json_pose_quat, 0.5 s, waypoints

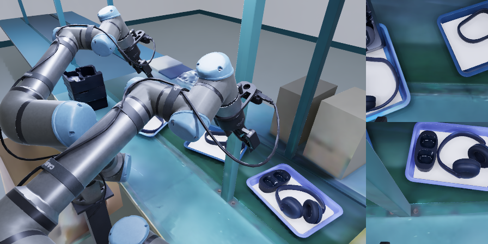R 369 -275 420, 46 -1 -89, -2 -100 0, 88. L 385 300 432, 45 -1 -89, 4 -100 3, 87. Camera -140 -644 905, 51 65 -56, 79 -62 0
{"right": {"position": [0.369, -0.275, 0.420], "rotation": [0.004, 0.971, -0.009, 0.237], "gripper": 0.088}, "left": {"position": [0.385, 0.300, 0.432], "rotation": [0.009, 0.973, 0.023, 0.230], "gripper": 0.087}}

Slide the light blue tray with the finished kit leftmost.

{"left": {"position": [0.455, 0.463, 0.349], "rotation": [0.074, 0.982, 0.096, 0.145]}}
